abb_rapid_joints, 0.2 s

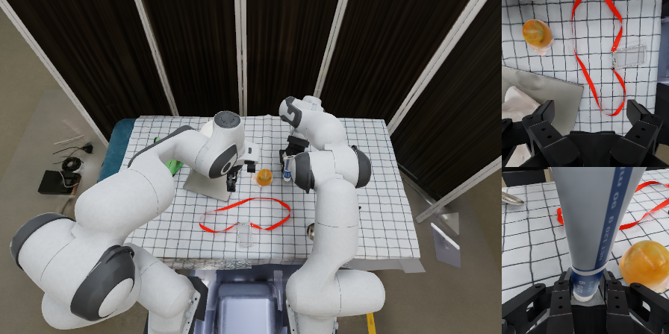R joints 4 53 -3 -76 18 82 146, 526 -162 58, -73 24 -64, 28 96 5, 30. L joints -30 -21 1 -146 1 125 17, 366 55 264, 0 0 -100, -100 0 0, 85. Camera -116 -35 1184, 50 3 -86, 6 -100 0
T_ROB_R: MoveAbsJ [4.4,53.3,-3.2,-76.4,17.5,81.6,145.9], vmax, fine, tool0;
T_ROB_R: g_MoveTo 30.1;
T_ROB_L: MoveAbsJ [-29.6,-20.7,1.4,-145.8,0.7,125.0,16.5], vmax, fine, tool0;
T_ROB_L: g_MoveTo 84.6;

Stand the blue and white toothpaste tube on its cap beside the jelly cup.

T_ROB_R: g_MoveTo 7.3;
T_ROB_L: g_MoveTo 85.0;
